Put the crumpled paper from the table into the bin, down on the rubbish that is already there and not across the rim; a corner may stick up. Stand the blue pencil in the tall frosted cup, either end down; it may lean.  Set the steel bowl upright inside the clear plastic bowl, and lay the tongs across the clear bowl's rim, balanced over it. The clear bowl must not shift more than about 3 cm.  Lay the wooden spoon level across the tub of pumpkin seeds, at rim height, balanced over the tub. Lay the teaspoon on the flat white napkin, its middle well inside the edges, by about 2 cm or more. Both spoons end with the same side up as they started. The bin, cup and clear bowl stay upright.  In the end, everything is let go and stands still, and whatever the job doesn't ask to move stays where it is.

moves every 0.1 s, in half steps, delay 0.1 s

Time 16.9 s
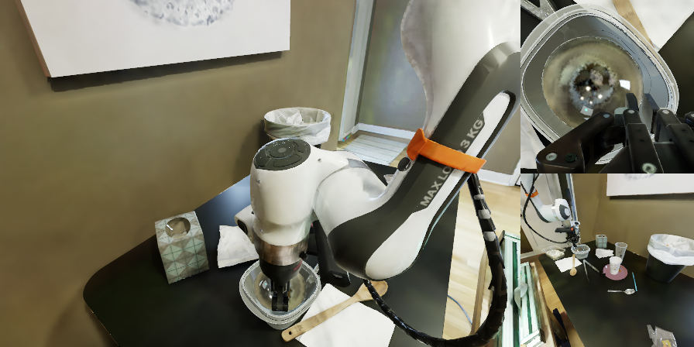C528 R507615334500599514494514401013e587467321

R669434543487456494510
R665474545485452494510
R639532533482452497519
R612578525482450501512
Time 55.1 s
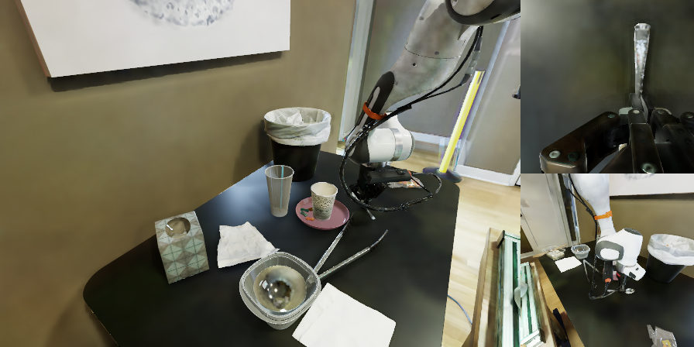C528 R591640441500600500401500489005e602482375

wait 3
R501476494
R504450488
R492414458
R478388428
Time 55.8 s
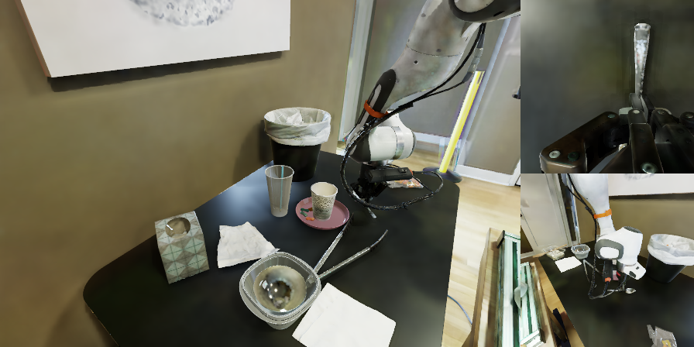C528 R592637441500600501401500489005e603479373

R458390391
R445400366
R440424347494504499496
R441444342496504499496
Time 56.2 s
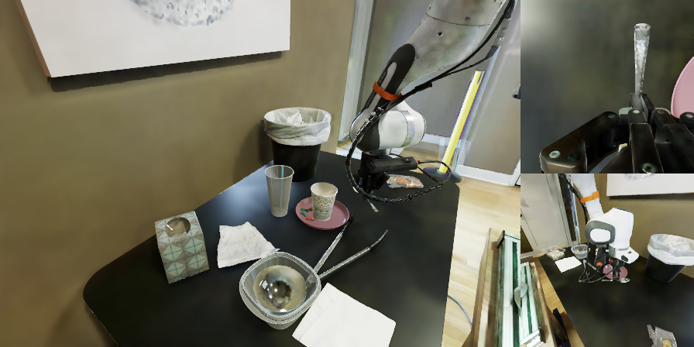C528 R585623429500600502401500488005e604468359

R443460340496506499496
R444468346498506500496
R441476352
R438482357502506500496
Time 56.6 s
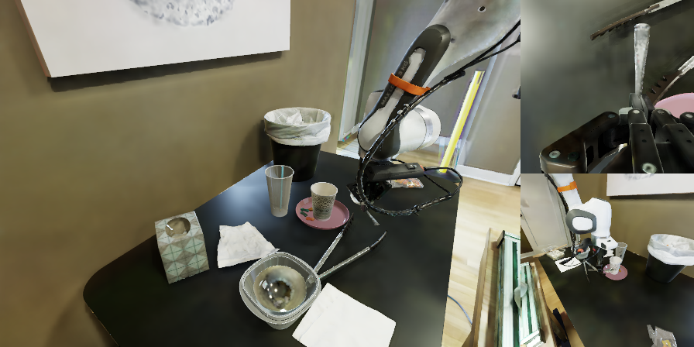C528 R575618404500600498401500488005e607460346

R436488361504506501496
R433492365504506501496
R431500364504506501496
R428504362504506501496
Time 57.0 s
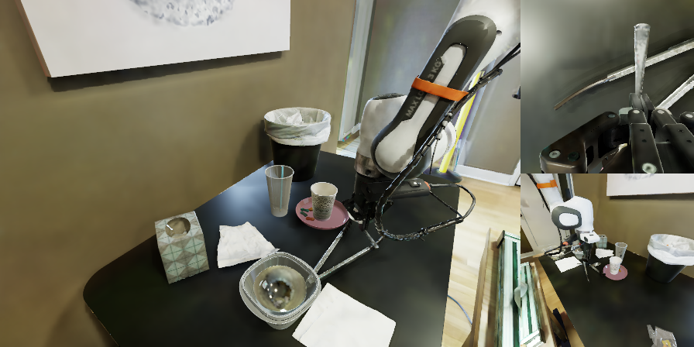C528 R566617385501600498401501489005e609457338

R428510362504506503496
R428516360504506503496
R430524362502506502496
R430532362502506500496
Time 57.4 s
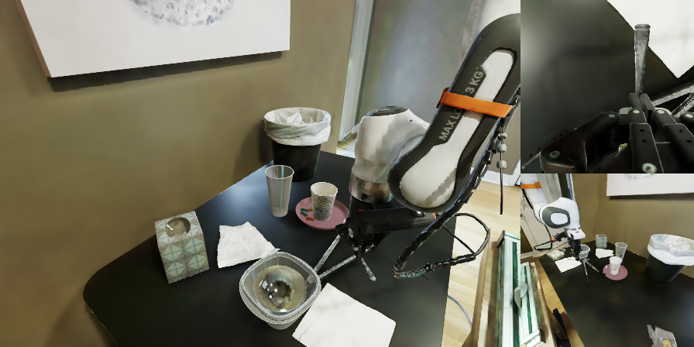C528 R555618359501600499401500490005e606457330

R430544370502506500496
R429556376502506498496
R434568399502508498496
R437576418502508498496
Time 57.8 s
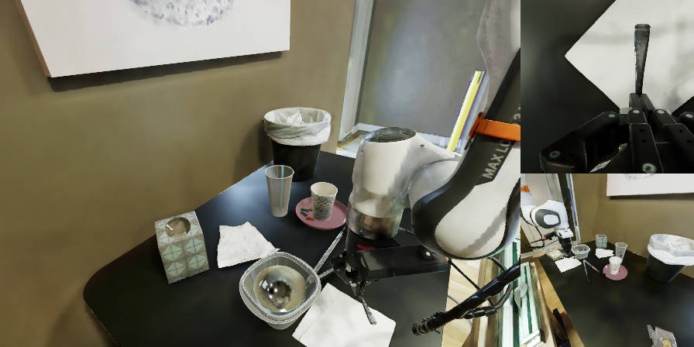C528 R548621340500600499401500489005e602458324

R453582450502508500496
R463584474502506500496
R475576492502506500496
R480568499500506498496
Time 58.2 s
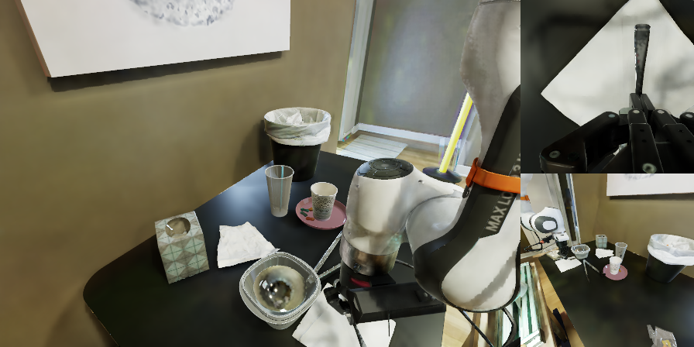C528 R542630329500600500400500490005e590465320

R480558501498506500496
R480550501498506500496
R484538500
R488528498
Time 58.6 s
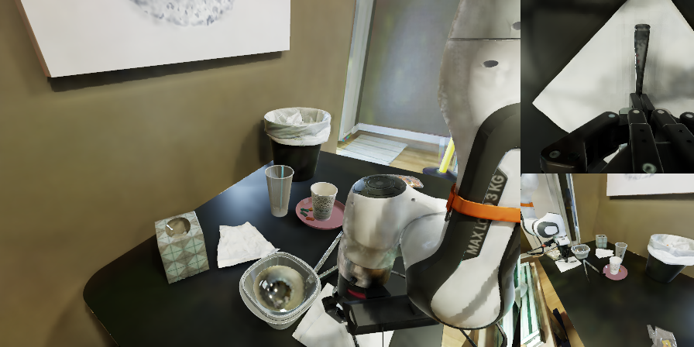C528 R543636329501600500400501491005e583470321

R486522496
R486516496
R484516496498504502517
R484514498498504502517
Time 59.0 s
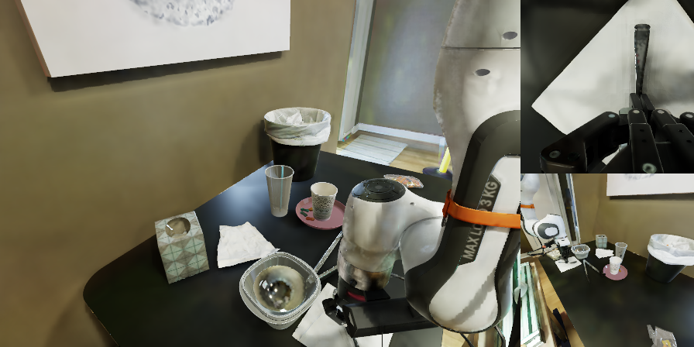C528 R543638329501600501400501491006e582471321

R484514498498504502515
R486516498500504502505
R488514498
R492512499
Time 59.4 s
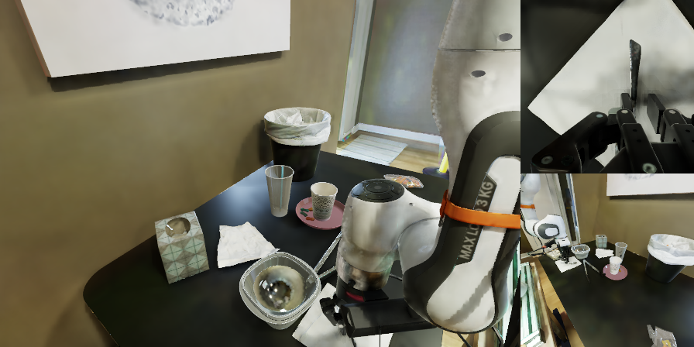C528 R542638329501600500400501492022e581471322

R494508497
R496504497
hold
hold
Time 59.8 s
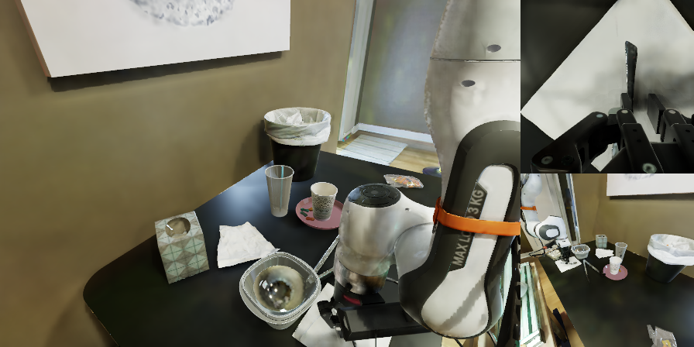C528 R541640329500600500400500493022e580473322

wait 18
R502498502
R504498503
R504498503
hold
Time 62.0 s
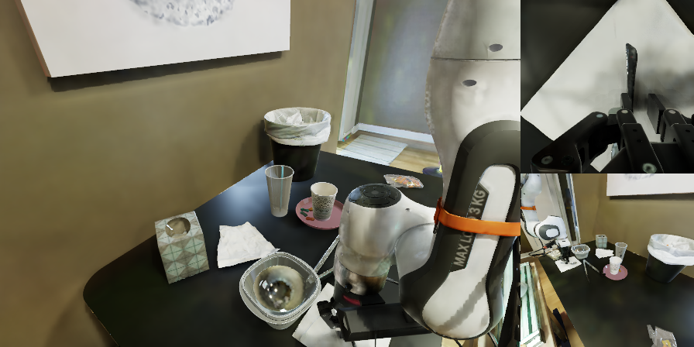C528 R541640329500600500400500493022e580473321

hold
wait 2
R506478501
R512454502
R520414517
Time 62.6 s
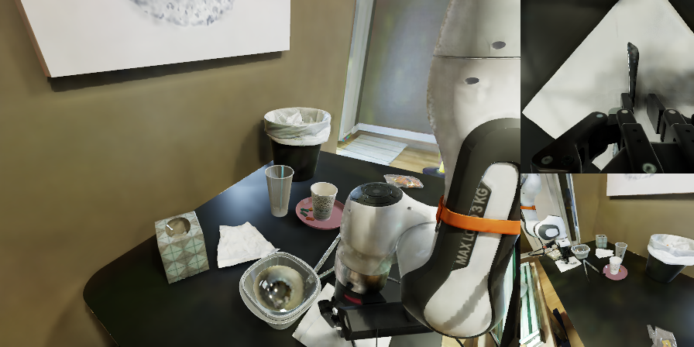C528 R541639329500600501400500493022e582471321

R530384531
R536382570496512497500
R539394603494526497500
R535430635494546497507
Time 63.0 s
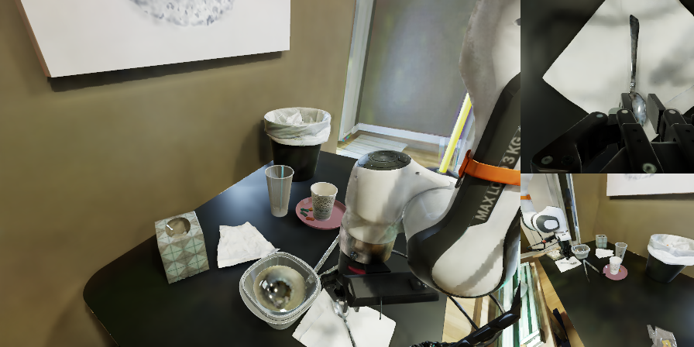C528 R543626337499600502400499497022e593463321

R528460654496562497507
R514494664496572497514
R501516670497576495509
R486532660497572495510
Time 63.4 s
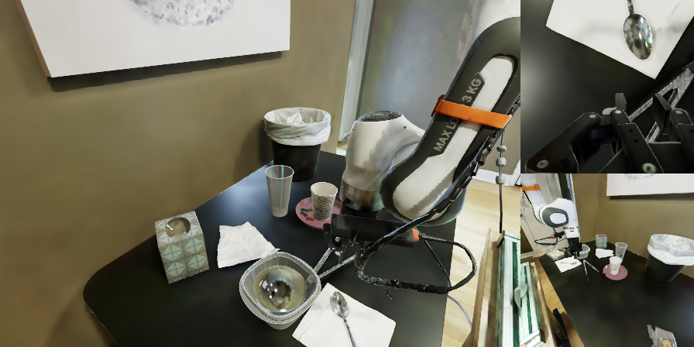C528 R548618357499600501403498524032e603458327

R477548652497564495500
R479556616497548493500
R481562584497534493500
R483552546497520493500
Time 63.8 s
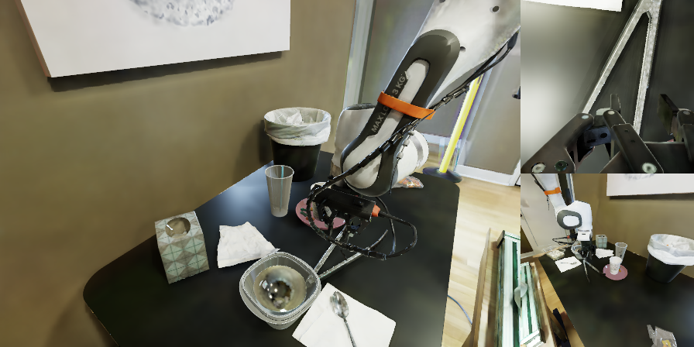C528 R548620380498600501417498555042e597462334

R483540520497510495500
R483528508496506497500
R483520504
R485516506
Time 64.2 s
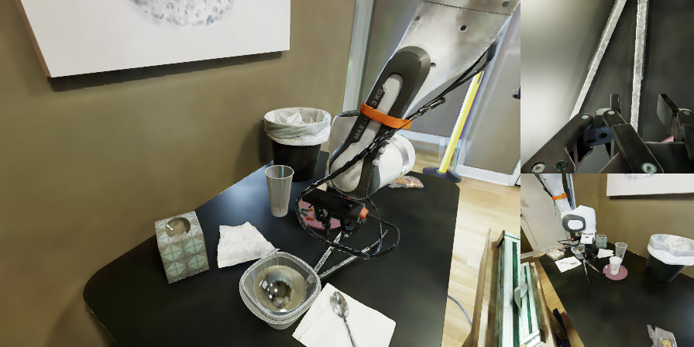C528 R548624385500600501422499562042e591466336

R487514506
R491514507
R495512503
R498508502
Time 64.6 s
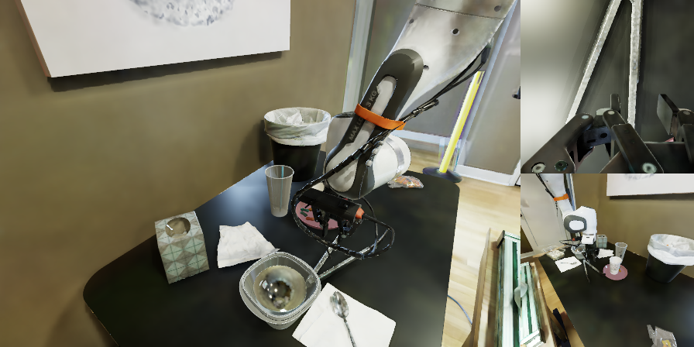C528 R546626385500600500423500563042e590467337

hold
hold
R500496498
R502496498
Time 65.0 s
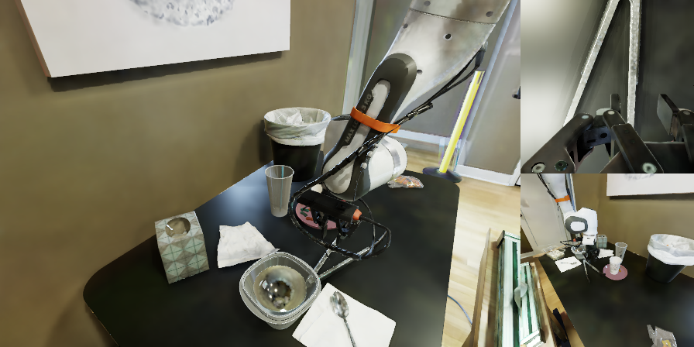C528 R546627385500600500423501563042e589468337

R502496498
R502496498
R502496498
R502496498
R502496498
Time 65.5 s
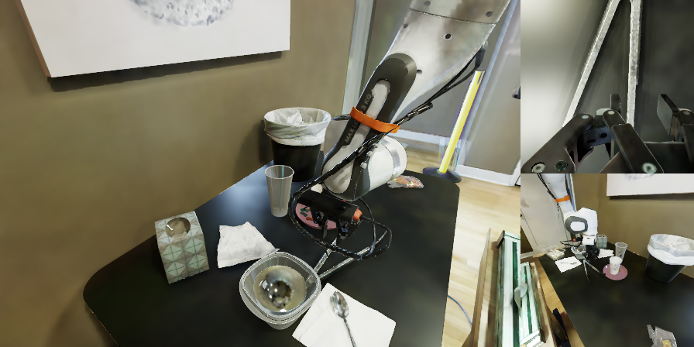C528 R546627385500600500422500563042e589468337

R502496498
R502496498
R502496498
R502496498
R502496498
R502496498
R502496498
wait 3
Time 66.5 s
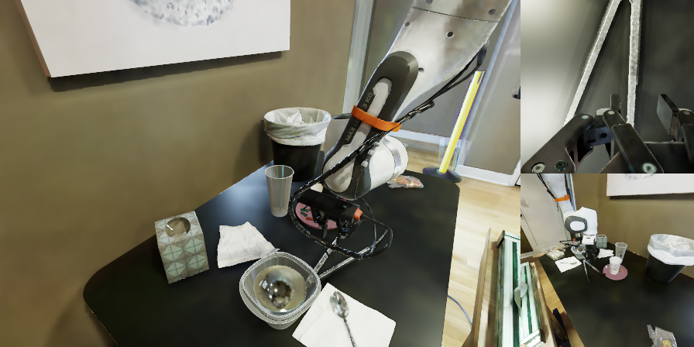C528 R546626385500600500422500563042e589467337

hold
hold
R495526505
R491552509
R491574509
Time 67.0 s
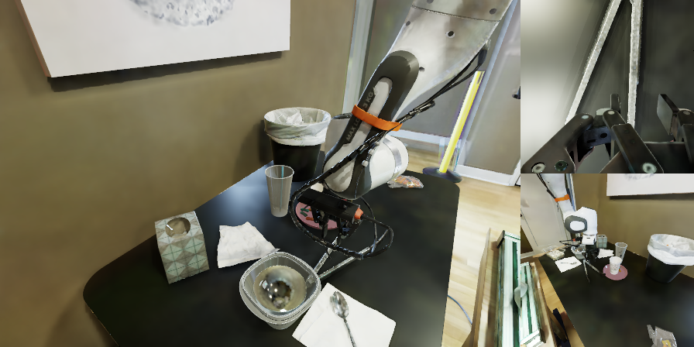C528 R546626385500600499422500563042e589468338

R488592512
R488588514
R490576513
R490556511
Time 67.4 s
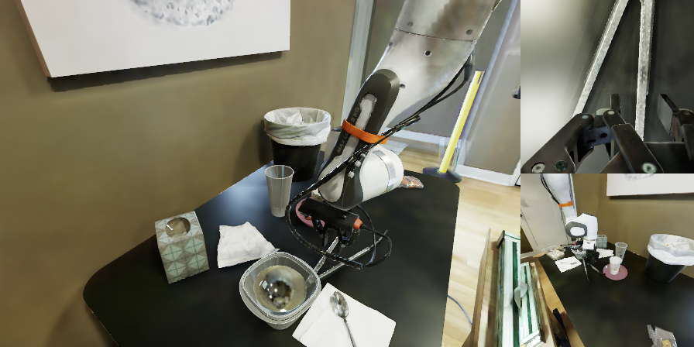C528 R547633384500600497422502563042e585472341

R493538509
R490526511
R488520510
R488518510506498501460
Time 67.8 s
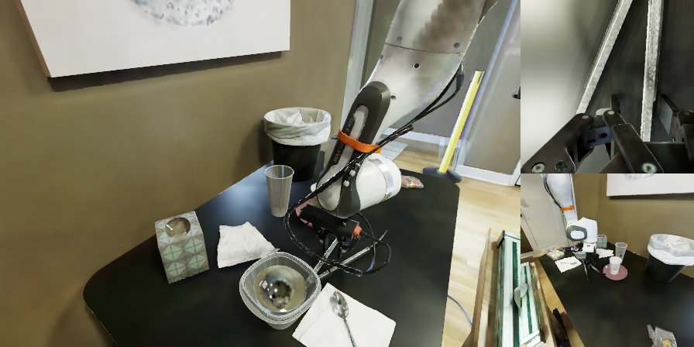C528 R547638384501600497422502563042e582475343

R488518510506498501460
R488518510506498501463
R488518510506500501473
R493520507504500501483
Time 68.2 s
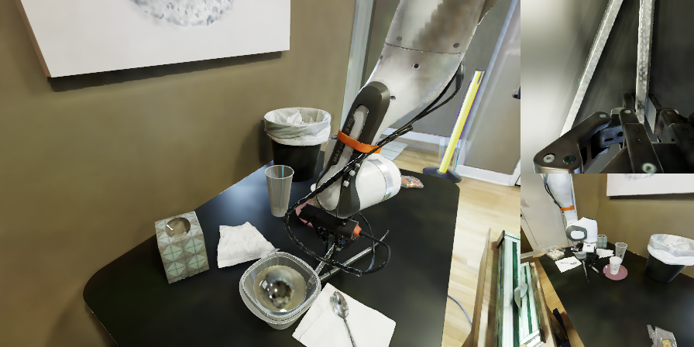C528 R547638384500600498422501562014e582475343

R495518505502500500490
R497518504502500500491
R497518504500500498491
R498518502
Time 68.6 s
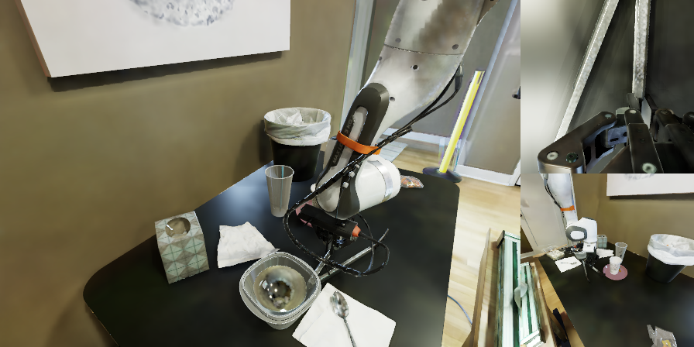C528 R546638385500600499422500562010e582475343

R500518502
R500518502
R500518502
R500518502
R500518502
R500518502
R500518502
R500518502
R500518502
R500518502
R500518502
R521514507
R543510512
R560500517
R500500500500500500491
R500500500
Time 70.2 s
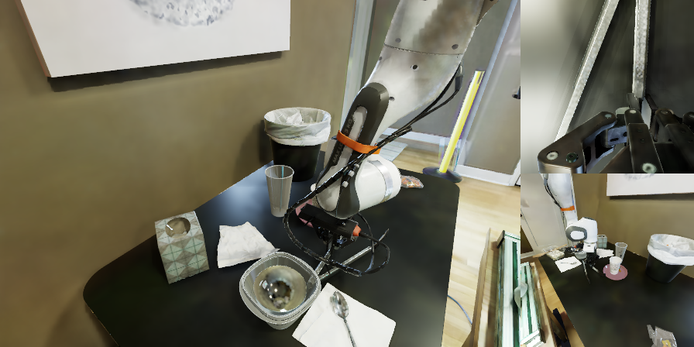C528 R546638385499600499422500562010e582475344

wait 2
R523492506
R547486511
R562474515
R572460517
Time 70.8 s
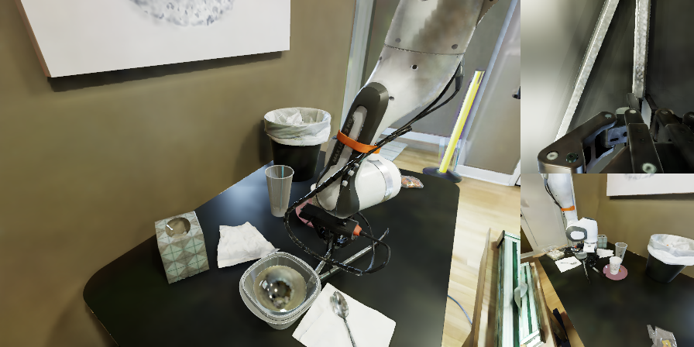C528 R548638386500600500422500562010e583475344

R565438512
R550418505
R541382494
R539354482
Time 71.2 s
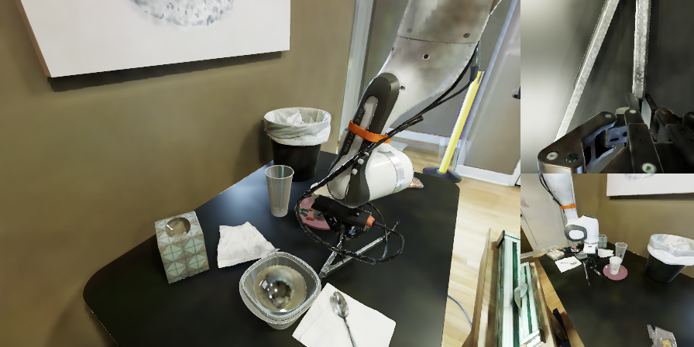C528 R556633391500600501422500562010e588471344

R524330463493502503491
R508318447491504505491
R474332419491508507491
R448350403489510506491
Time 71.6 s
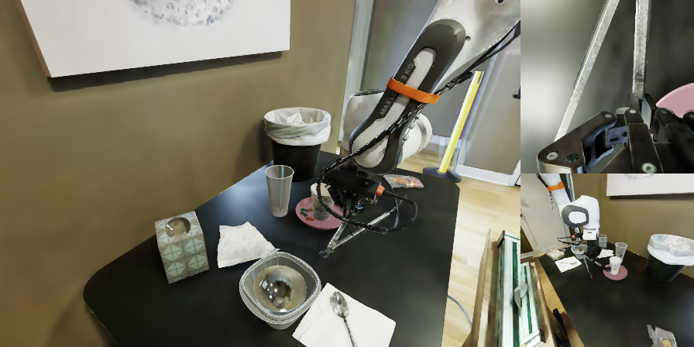C528 R558615394502600503421499561010e602460337

R415390390491510507491
R395424391491510503491
R378462399494510501491
R364488407496510497491
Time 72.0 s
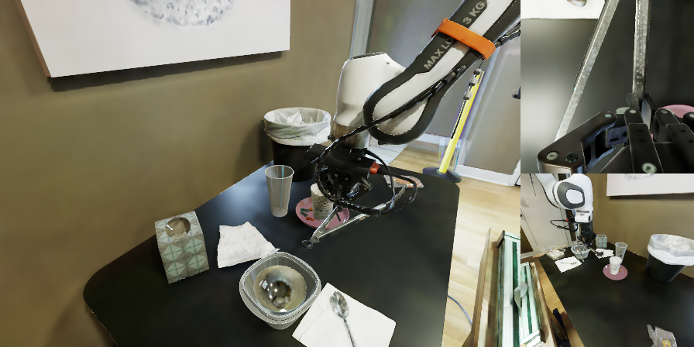C528 R544596379496600500423497564010e620453332

R361512413497512495491
R363532417497512493491
R366548421497512493491
R370558426497512493491
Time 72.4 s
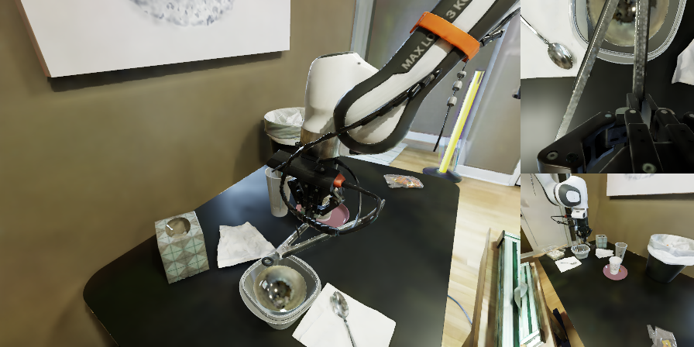C528 R523595365494600498425496566010e609456328

R382564436499510494491
R395564444499510494491
R421564462499508496491
R441562475501508496491
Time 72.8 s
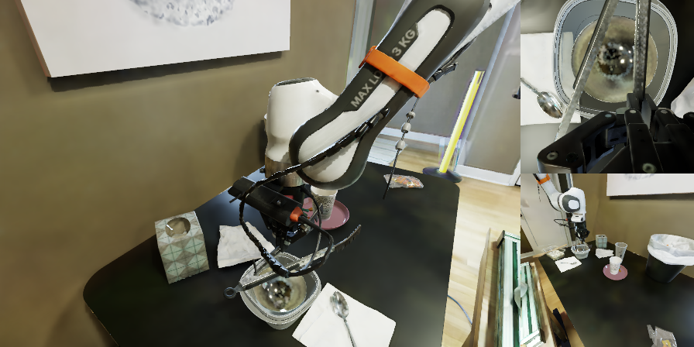C528 R508603355495600497427498568010e595462324

R463556488500506498491
R478548497500506500491
R486540500
R490534501
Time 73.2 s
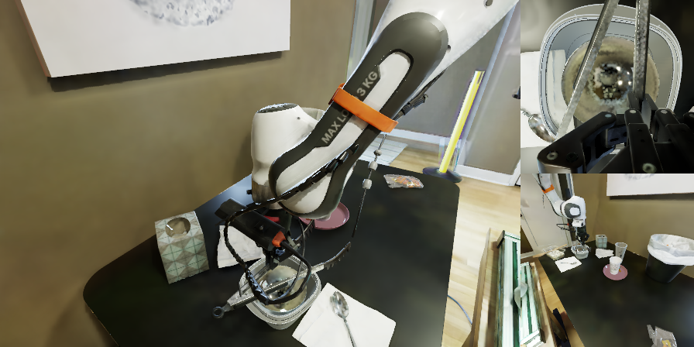C528 R502614352496600497428499569010e585469322

R491526503
R492522501
R494512501
R500506500
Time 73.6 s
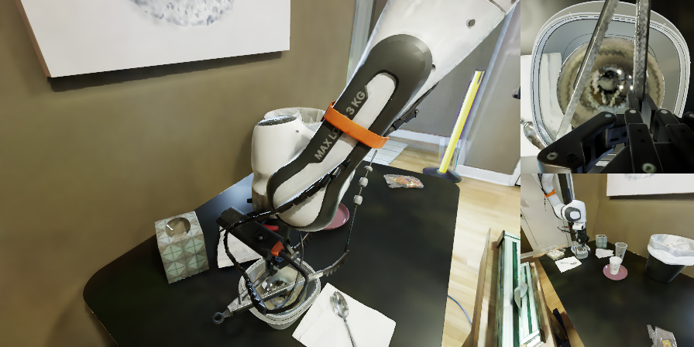C528 R502618351496600497429499570010e582471322

R502506500
R502506500
R502506500500500500523
R502504500500500500523
